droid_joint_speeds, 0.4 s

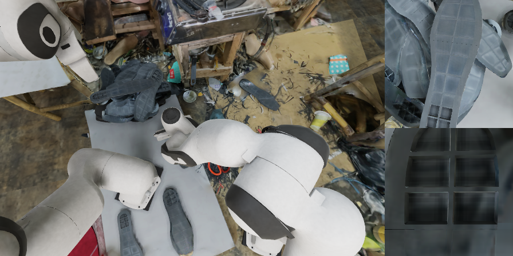R joints 68 36 -3 -119 0 158 72, 252 220 84, 4 3 -100, 61 -79 0, 68. L joints 5 -39 26 -144 17 107 103, 294 523 445, 0 0 -100, -62 -79 0, 77. Camera 41 66 922, 30 10 -95, 30 -95 0

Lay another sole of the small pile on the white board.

[0.00, 0.01, 0.00, 0.00, 0.00, 0.01, 0.00, 0.00, 0.00, 0.00, 0.00, 0.00, 0.00, 0.00, 0.00, 0.01]
